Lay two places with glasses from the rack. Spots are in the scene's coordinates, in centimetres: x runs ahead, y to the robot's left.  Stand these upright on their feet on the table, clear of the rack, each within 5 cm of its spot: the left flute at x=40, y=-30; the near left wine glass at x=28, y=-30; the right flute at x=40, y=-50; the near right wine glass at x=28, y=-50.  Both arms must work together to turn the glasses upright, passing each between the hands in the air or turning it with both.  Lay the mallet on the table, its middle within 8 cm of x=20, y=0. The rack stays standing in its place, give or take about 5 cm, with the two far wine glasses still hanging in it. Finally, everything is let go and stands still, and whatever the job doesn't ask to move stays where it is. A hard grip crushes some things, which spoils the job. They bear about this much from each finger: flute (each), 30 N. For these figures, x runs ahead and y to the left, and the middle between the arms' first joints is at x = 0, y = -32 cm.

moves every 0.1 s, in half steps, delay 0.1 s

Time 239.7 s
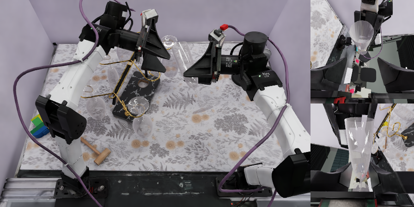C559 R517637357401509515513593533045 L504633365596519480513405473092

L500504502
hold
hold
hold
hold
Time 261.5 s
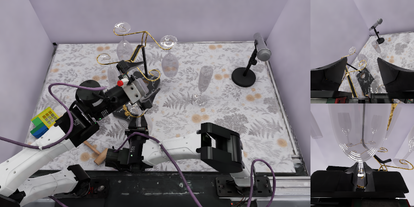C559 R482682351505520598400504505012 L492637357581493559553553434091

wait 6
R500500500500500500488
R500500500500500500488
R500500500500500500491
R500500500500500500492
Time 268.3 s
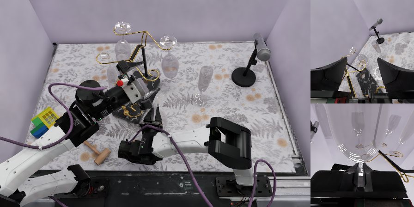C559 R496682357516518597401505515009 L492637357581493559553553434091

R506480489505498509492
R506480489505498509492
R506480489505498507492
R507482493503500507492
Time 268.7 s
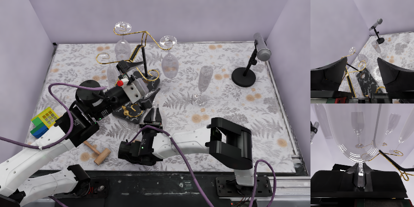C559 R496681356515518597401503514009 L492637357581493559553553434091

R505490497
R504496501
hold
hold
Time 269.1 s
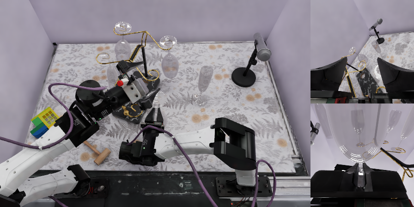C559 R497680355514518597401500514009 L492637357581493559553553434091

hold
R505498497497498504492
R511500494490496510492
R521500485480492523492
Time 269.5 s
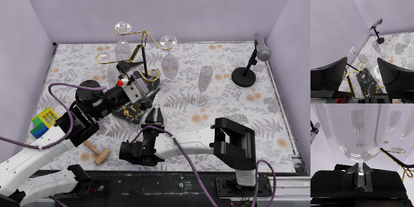C559 R498680355514518597401500514009 L492637357581493559553553434091

R526500480470488531492
R522502478463486538492
R516506478458484541492
R509512483455484539492
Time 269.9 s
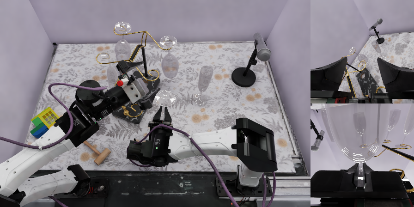C559 R504676352506531595402485511009 L492637357581493559553553434091

R503518484453482538492
R498514487451482538492
R496512489451482538492
R494510491453480538492
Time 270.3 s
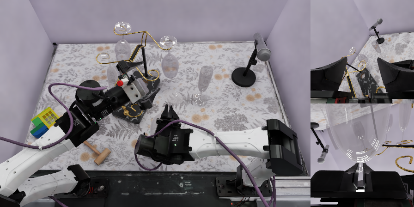C559 R506674350492548588406468509009 L492637357581493559553553434091

R495508491453480538492
R492508490455478539492
R486506487454476541492
R482504485456474541492
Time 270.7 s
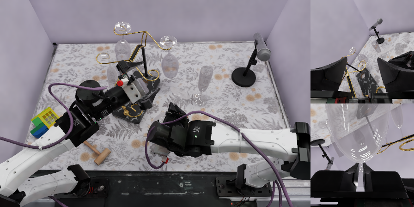C559 R510671349478560577413452512009 L492637357581493559553553434091

R479504482456472541492
R475500481458470543492
R471496481457470545492
R469492478459470546492
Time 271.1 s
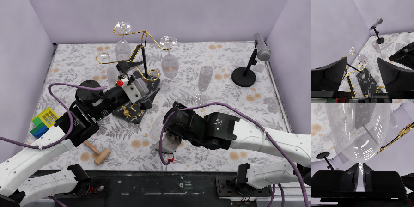C559 R512670349464566566421441516009 L492637357581493559553553434091

R466486476459468548492
R464482473461468550492
R462476473460468552492
R462474471462468554492 L484502489506506503500
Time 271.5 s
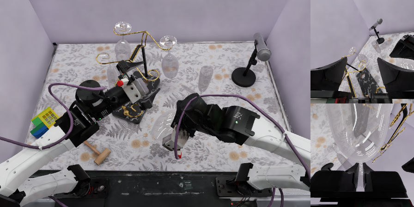C559 R514667348448567553432430523009 L492637357581493559553553434091

R461472469460468556492 L467504480511510504500
R459468468462466556492 L457518454523518510500
R457462468463466558492 L462534428530524515500
R452466471473468548492 L485538436524522516500
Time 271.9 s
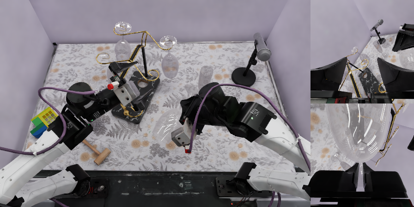C559 R516665346433563539445423532009 L487636354582490556551557436091

R455462470473468548492 L495544434525524519500
R457456470473468552492 L501556435527526521500
R459458477478472545492 L503562450521520520500
R466452476477472549492 L512562441525524519500
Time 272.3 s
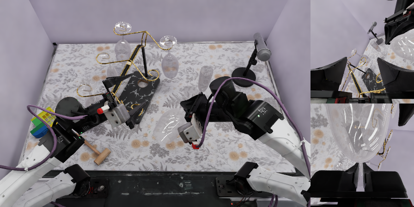C559 R517663345421555527458419542009 L483641343589488545540569440091

R464446471477468551492 L523558441527526517500
R466452474480470545492 L527558450522524516500
R469458478487474536492 L530554459526524515500
R465466478495474526492 L528538466528522511500
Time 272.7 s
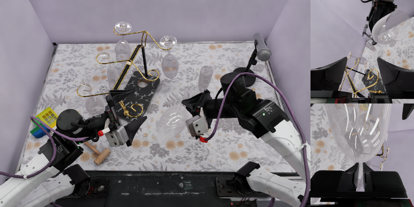C559 R517660344413545520469419549009 L486648336594490534529577443091

R465472480498476520492 L530538469529522509500
R470474487501480518492 L532526469527520507500
R472476489501482516492 L533512473524518504500
R475478492502482514492 L530502477522514502500
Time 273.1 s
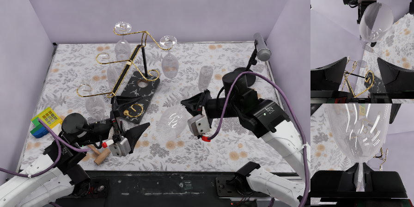C559 R515658342411542516470418548009 L489651332596490525521584450091

R479484492500486512492 L527504483518512501500
R485488493501488508492 L527508486516510503500
R491490492501492506492 L524510488514510502500
R495494493 L525512486514510502500
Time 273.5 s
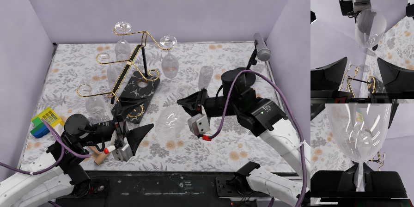C559 R512656341408538510471416546009 L492650331597489520519587455091

L521512487512510502500
L516512489508508501500
R502504500 L512514492506506501500
R502504500 L509514494
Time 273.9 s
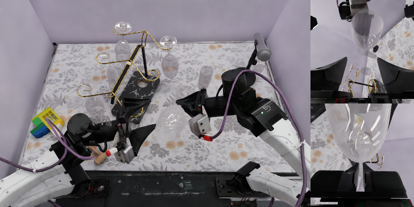C559 R512656341407536509471416546009 L494650330598488516518589457091

R502504500 L507516493
R502504500 L507518493
R504504501 L507516495
R504504501 L505510497
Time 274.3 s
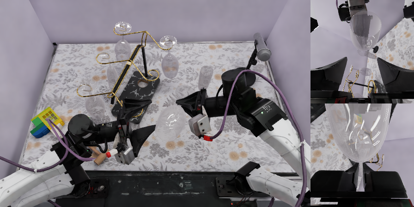C559 R512656341407537509471416546009 L494651329598488514517589458091

R504502501 L502504498
hold
hold
hold
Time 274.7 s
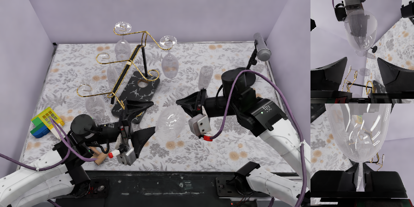C559 R512656341407537509471416546009 L495653329598489514516589458091

hold
hold
hold
hold
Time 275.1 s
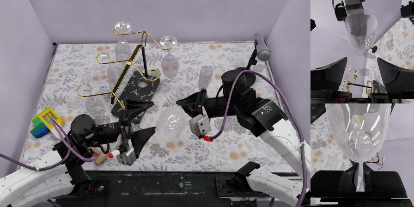C559 R512656340408537509471416546009 L495653329598489514516589458091

hold
L513492496500498500500
L528486493500496500500
L547478488500494502500
L552464495502488500500
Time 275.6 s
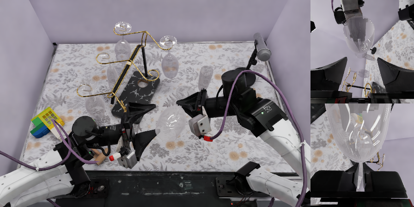C559 R512656340408537510471416546009 L498653326599490511514589457091

L544454506502484498500
L534454512503482494500
R498496502 L527462509503486496500
R498496502 L525464506503490496500
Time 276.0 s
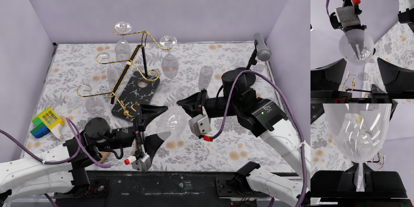C559 R512657340408538510471417547009 L506651325599492515514589457091

R498496502 L520468503503494496500
R498496502 L516470501
R498496502 L516470501503496496500
R498496502 L518468499
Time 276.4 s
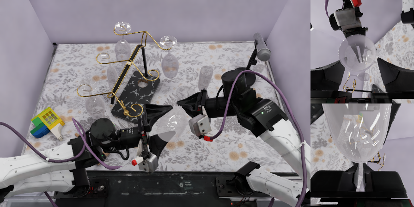C559 R512657340408538510471417547009 L509650324598493517514590458091

R498496502 L519468497
R498496502 L518470499
L514470500
L510472500
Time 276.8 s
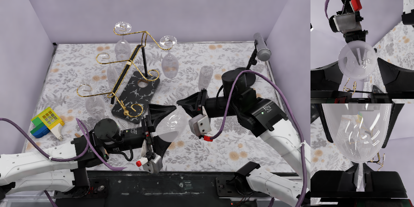C559 R512656341408537510471416547009 L511649324598493517514590458091

L506474501
L504476501501500494460
L504476501501500496460
L504482499500500498460
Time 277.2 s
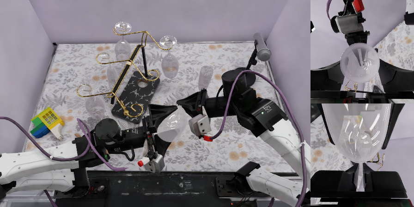C559 R512656341408537510471416546009 L512647324598491519516590460076

L504488499498502500460
L504488499498502498460
L503490496500502498460
L503490494
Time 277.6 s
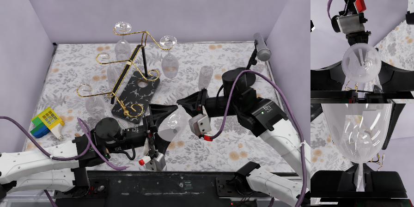C559 R512656341408537510471416546009 L512647325598492520516590459076

L501490496
L501490494
L501490494
L501490494
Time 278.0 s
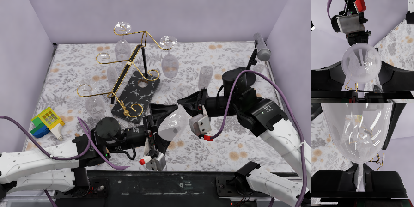C559 R512656341408537511471416546009 L512647325598492520515590459076

L501492494
L501492496
L501492496
L501492496
L501492496
L501492496
L501492496
L501492496
R500500500498500500540 L501492496
R500500500500500500540 L501492496
R500500500500500500534 L500494498
L493504515500492500490
R503500496 L492512521497490504490
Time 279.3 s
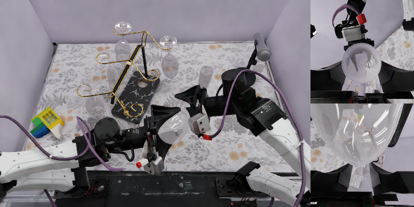C559 R512656342408537511472416546047 L513644321599489513516590459076

R503500496 L492514521497490504490
R503500496 L493514519497490504490
R503500496 L495514515497492504490
R501500496 L496514513499492504490
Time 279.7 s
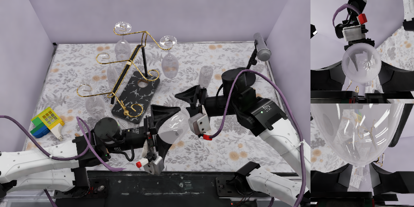C559 R512656342408537511472416546047 L513644322598489514516590459076

R518494491498500500540 L496514511499494504490
R535486488498500500540 L497514508
R555476485494502501533 L497514504
R566466481491500503506 L500514500
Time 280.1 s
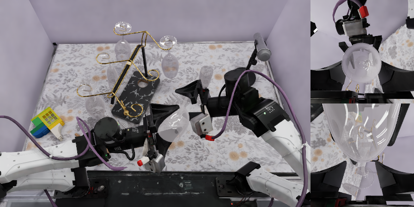C559 R516654341408536513473416547088 L513644323598489517517590459076

R551472489476502508500 L500514498
R532484493463504512500 L500512498
R515492505452506518500 L500508498
R511492516446510521500 L500504498
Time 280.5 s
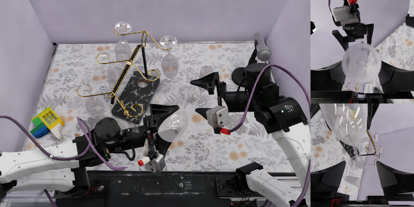C559 R524647342407533516481418555091 L513646323598490517516590459076

R511484528441514522500
R508476534443514524500
R502468533443512526500
R496464534443510526500
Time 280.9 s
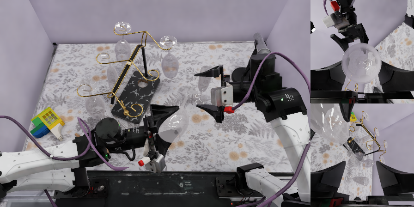C559 R526646348406529518493432573091 L513646323598491517516590459076

R490460533443510526500
R484456532445508525500
R476458530443506524500 L509504508492498501490
R474460532443506524500 L517510519486494502490
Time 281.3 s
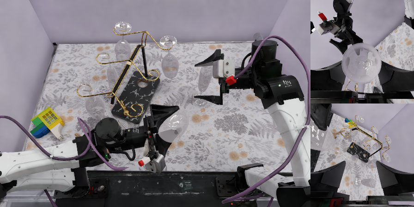C559 R525641354404523517505453588091 L513646323598491517516590459076

R470460533441504522500 L534522537471486503490
R468460533441506522500 L547530553459478503490
R466458533443504522500 L554524564453472500490
R464460530443504522500 L551510568450470495490
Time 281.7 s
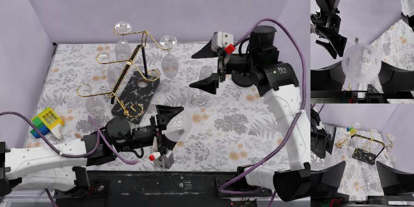C559 R521635360403517517514479597091 L518654327597499523512585449076

R464458530444506520500 L549504568451468491490
R464456532444506520500 L551508568449466491490
R464456530444506520500 L553516566448466493490
R464458532444508520500 L553524566448466493490
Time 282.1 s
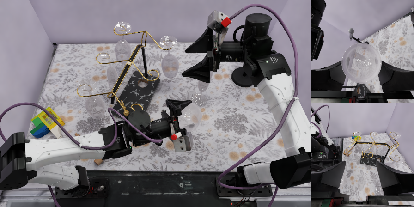C559 R516629365402512516517507598091 L526659336593507535519573434076

R465460536444508520500 L551530568448464493490
R465460538444510520500 L549532568449464491490
R466458543444512520500 L552536564449464491490
R466458543446512521500 L550536564449464491490
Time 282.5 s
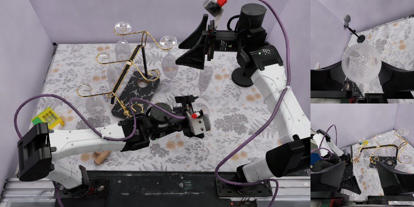C559 R511623369401507515517539591091 L535667346586518548531554422076

R474468534461510515500 L550538562449462491490
R484480524476508510500 L550540560449462491490
R491490517489508506500 L549546557449462489490
R496492513497506504500 L547550555449462489490
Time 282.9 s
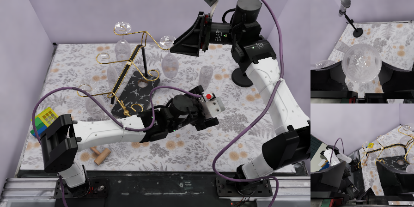C559 R508620372401504516516555582091 L543675354578529555545536418076

R496494513502506502500 L542556552451460491490
R496496511504506501500 L538554547453462492490
R496498511 L526536535465470492490
R496500509 L517534527467470492490
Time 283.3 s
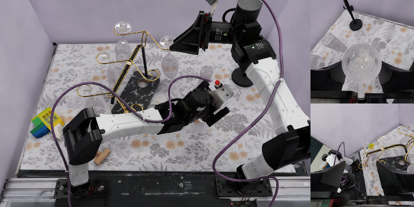C559 R508619372402503518517556581091 L548683360571539559556519420076

R499500508 L514528523469472492490
R499502506 L518524524471472493490
L513518521477478494490
L505522515484482497490
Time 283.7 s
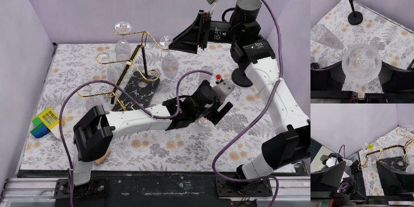C559 R508619374402503520518555581091 L551688363566546560564507424076

L500520512488486498490
L504514511492488497490
L506514511494490497490
L506516513496490497490
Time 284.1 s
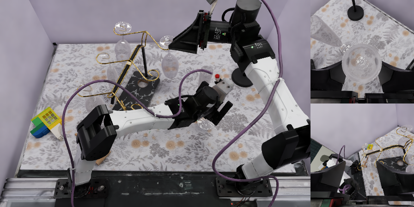C559 R508619374402503520518555581091 L551692363563549560567503426076

L506518513496490497490
L506516513497490495490
L504510513499490496490
L504506513499492496490
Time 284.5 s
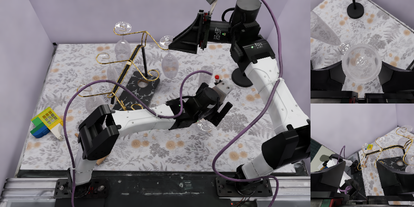C559 R508619374402503520518554582091 L551694363562551560568502427076

L504504513501492496490
L504504513501492496490
L504504513501492496490
L504504513501494496490
L504504511501494496490
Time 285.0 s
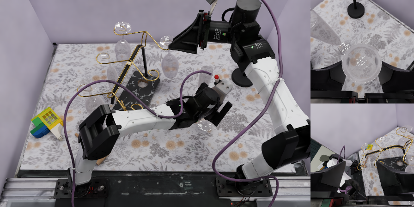C559 R508619374402503520518554582091 L551695363562550561569502428076

L505500509
L503496507
L504494503
L504492501
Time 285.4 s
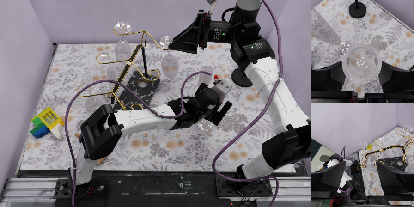C559 R508619374402503520518554582091 L551695365561550562571501430076

L502494500
L502494500
L502496500
L502496500
L502496500
L502496500
L502496500
L502496500
L502496500
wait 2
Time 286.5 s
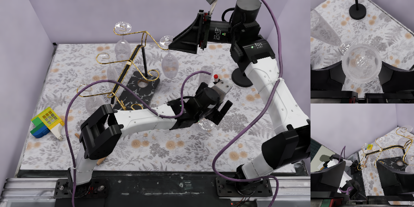C559 R508619374402503520518554582091 L551695365561549562571501430076

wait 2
L498506498
L498508498
L497516495
L497522495500500498490
L495530495
L491540492502500498490
L489538492
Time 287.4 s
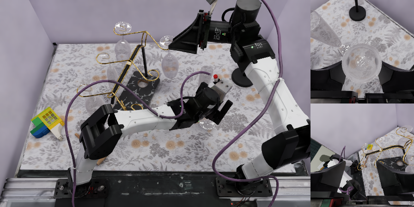C559 R508619374402503520518554582091 L552695365562547563571500430076

L491528492
L495514495500500500516
L495510495500500500516
L493514495500500502515
